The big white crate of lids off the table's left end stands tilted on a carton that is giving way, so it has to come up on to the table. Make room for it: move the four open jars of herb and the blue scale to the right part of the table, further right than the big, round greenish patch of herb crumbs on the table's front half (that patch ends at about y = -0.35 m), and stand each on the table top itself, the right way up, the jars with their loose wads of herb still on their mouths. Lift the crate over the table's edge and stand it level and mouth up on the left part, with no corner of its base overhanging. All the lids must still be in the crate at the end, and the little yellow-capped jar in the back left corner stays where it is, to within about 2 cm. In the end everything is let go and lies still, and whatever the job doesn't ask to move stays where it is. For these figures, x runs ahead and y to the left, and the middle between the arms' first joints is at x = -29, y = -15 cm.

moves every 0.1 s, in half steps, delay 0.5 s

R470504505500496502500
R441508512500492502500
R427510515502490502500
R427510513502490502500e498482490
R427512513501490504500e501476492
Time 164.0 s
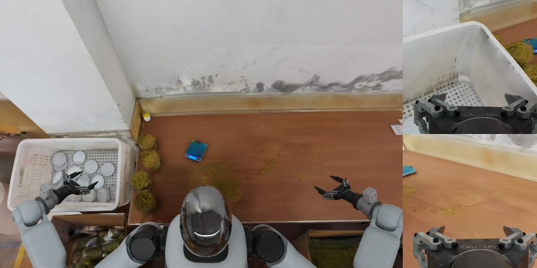C559 R640770349458559569587504550101e621741222 L360767354538556573587506451101e383749228

R429516510498488502500
R425512513500488502500
R423510515502490502500
R425510513502490502500
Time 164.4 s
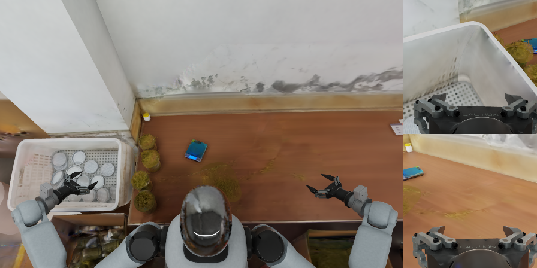C559 R627771352453557567584505554101e621741222 L360767354538556573587506451101e383749228

R427510513503488504500
R427510513501488504500
R427508515500490502500
R427508513502490502500
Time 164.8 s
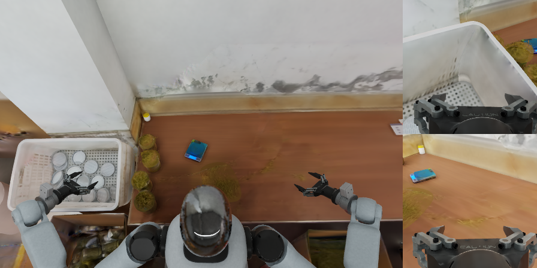C559 R615774354448557564580506560101e621739221 L360767354538556573587506451101e383749228

R423510513503488504500
R425510513501488504500
R427508513500490502500
R425508513502490502500
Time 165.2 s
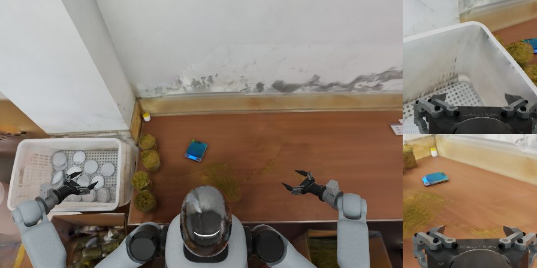C559 R599776357442555561575506566101e622740223 L360767354538556573587506451101e383749228

R425508511503488504500
R427510513501488504500e522488531
R427510513500490502500e524486534
R427510511502490502500
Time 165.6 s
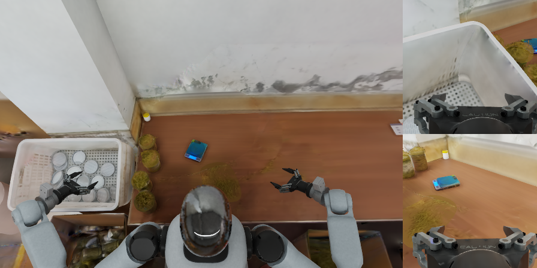C559 R587778359438553558571507570101e624740226 L360767354538556573587506451101e383749228

R425510511502488502500
R425510511500488502500
R427508511501488504500
R429510510501490504500
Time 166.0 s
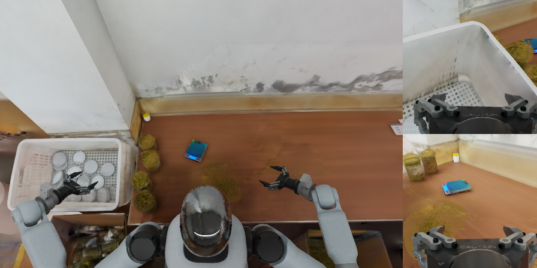C559 R571780363433551553565507575101e628738232 L360767354538556573587506451101e383749228

R429512510500490502500
R428510508502488502500
R427510511502488502500
R427512511500490502500
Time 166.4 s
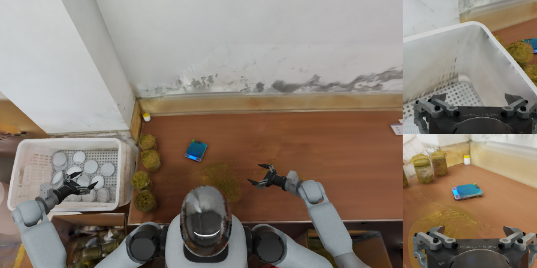C559 R556781366428549549559507580101e633735241 L360767354538556573587506451101e383749228

R430512508500490502500
R430512508500488502500
R430514508500488502500
R435516509500490500500
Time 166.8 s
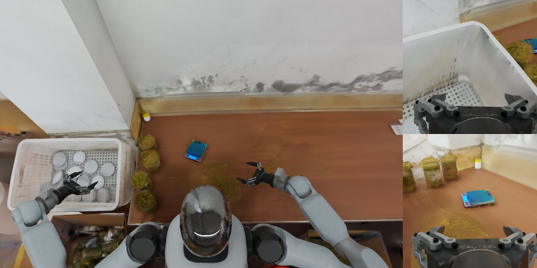C559 R544783368424547545554507584101e637730253 L360767354538556573587506451101e383749228

R434518507500490500500
R431516510500490500500
R433516512500490502500
R433514512500490502500
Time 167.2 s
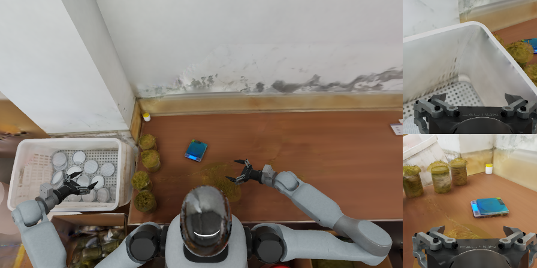C559 R529784371420545541548507587101e640718273 L360767354538556573587506451101e383749228

R433514512500490502500
R431510512502490502500
R431512514502490502500
R431512514502490502500
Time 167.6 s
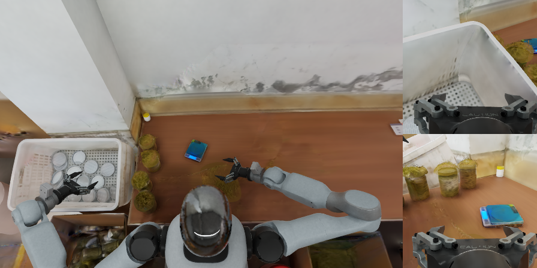C559 R513787374417543535541507591101e636707299 L360767354538556573587506451101e383749228

R434512516500490502500
R432512516500490502500
R430510516502490502500
R434510516502492502500
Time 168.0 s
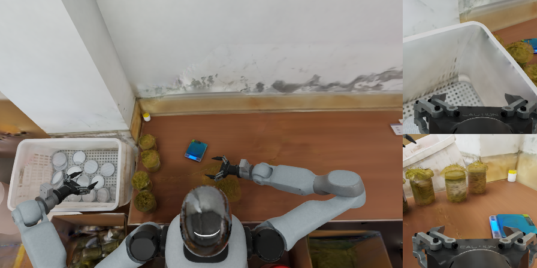C559 R499789376414542529535506594101e628706317 L360767354538556573587506451101e383749228

R434510516503492504500
R430512516503490504500
R432510516500490502500
R432508518500490502500
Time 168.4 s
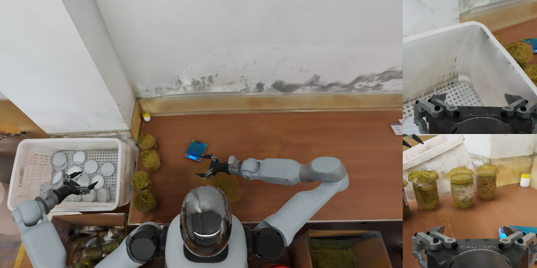C559 R487791378412541524528506596101e619707330 L360767354538556573587506451101e383749228

R432510518502490502500
R438512515502492502500e453530533
R459506511e473524519
R467506508500496502500
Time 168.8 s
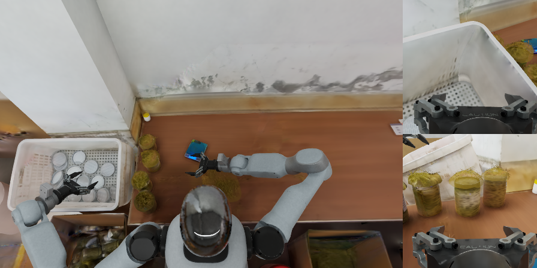C559 R471793381409538517521505598101e607711342 L360767354538556573587506451101e383749228

R467506508
R467504508502496502500
R475502506
R478502504500496500500
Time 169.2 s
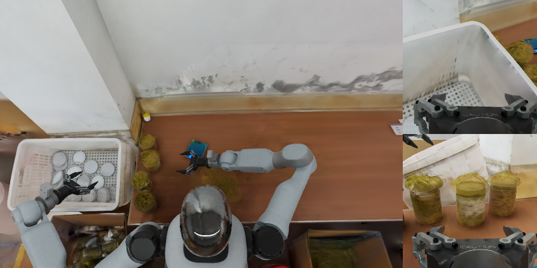C559 R461794384408537513516505599101e599715348 L360767354538556573587506451101e383749228

R482504503
R485502505500498502500
R486504502
R488502502
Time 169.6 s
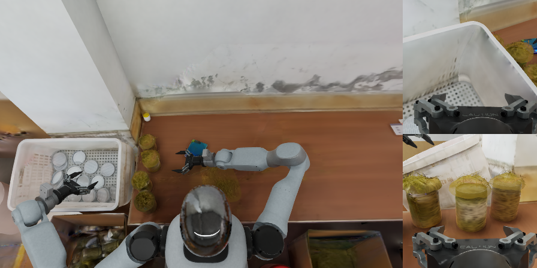C559 R454795385407536511513504599101e594718351 L360767354538556573587506451101e383749228

R488500500500498500500
R488500502
R492502501
R496502499
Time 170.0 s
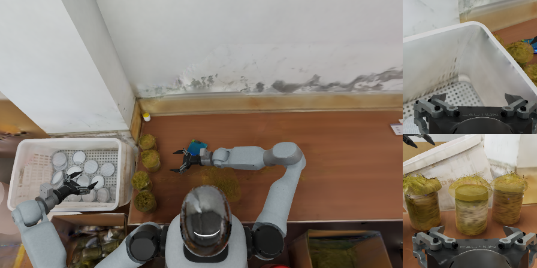C559 R451796386407536509511504599101e591719353 L360767354538556573587506451101e383749228

hold
hold
R475508496500508500500
R450516492500516500500
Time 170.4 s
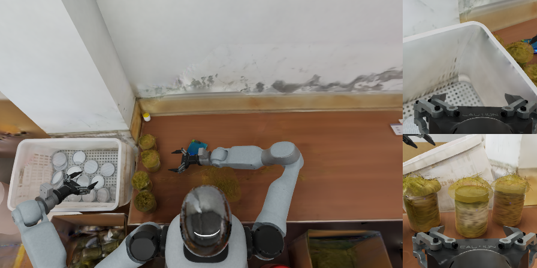C559 R449796386407536509511504599101e589720353 L360767354538556573587506451101e383749228

R436518481498516500500
R439518486498514500500
R440518496500508500500
R442520504
R444522514
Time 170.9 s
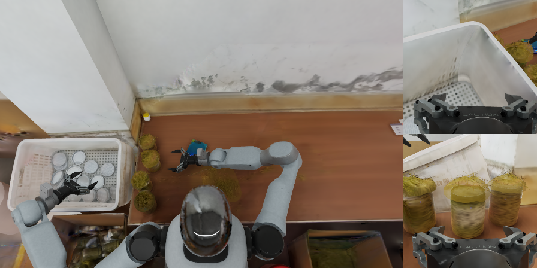C559 R445798387408536515517503598101e586721355 L360767354538556573587506451101e383749228

R444522518
R454518516
R462514515e470528501
R473512511e478524500
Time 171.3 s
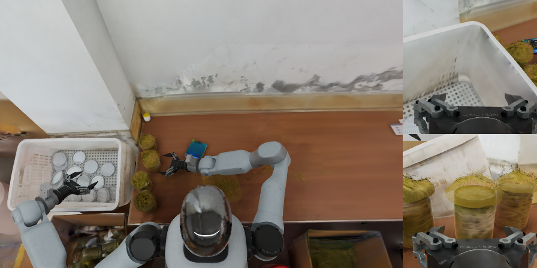C559 R432801386409536521523504597101e576727358 L360767354538556573587506451101e383749228

R479508506
R489504504500500500460
R494502501500500500460
R498502500500500500460
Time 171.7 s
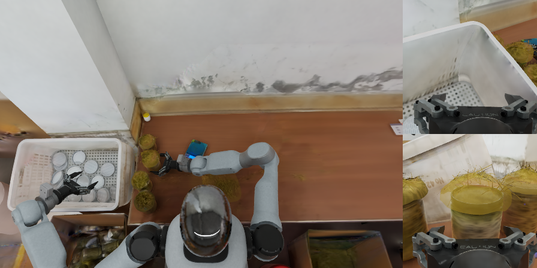C559 R423805388409536521524503597101e567731359 L360767354538556573587506451101e383749228

R500502498500500500460
R500502500500500500460
R500500500500500500460
R500488500
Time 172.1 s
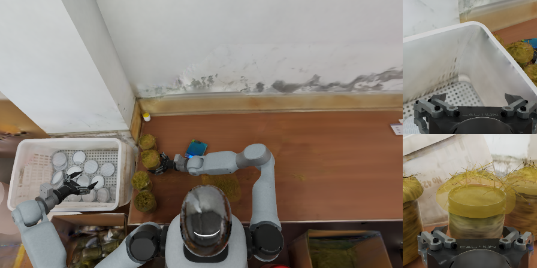C559 R420806389409536521524503597084e565733359 L360767354538556573587506451101e383749228

R500478498
R500456502
R501442504
R501458504
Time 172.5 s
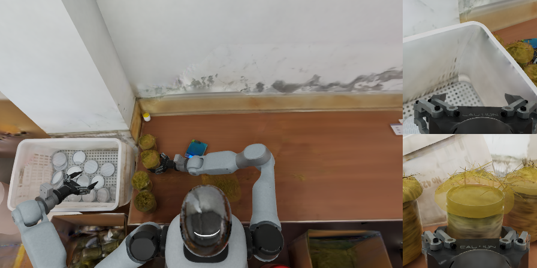C559 R420806389409536521524503597084e565733359 L360767354538556573587506451101e383749228

R500482502
R503498504
R503498504
R503498504
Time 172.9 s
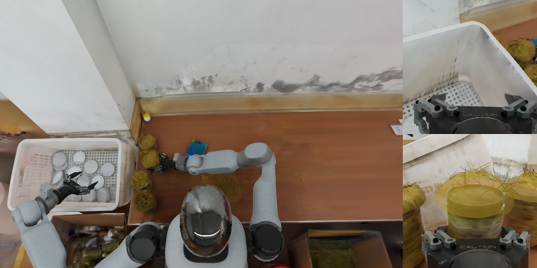C559 R420801389409537521524504597084e566731359 L360767354538556573587506451101e383749228

R503498504
hold
hold
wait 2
R530498497500504500490
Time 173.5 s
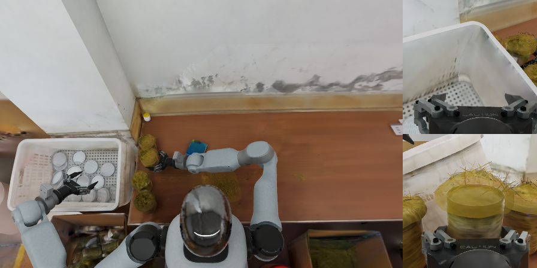C559 R420798389409536521524504597084e567728359 L360767354538556573587506451101e383749228

R560498494500506500490
R543502492
R540502487500504500490
R556498486500508502490
R573502487498508500490
R568502482498506500490
R568500484500508500490
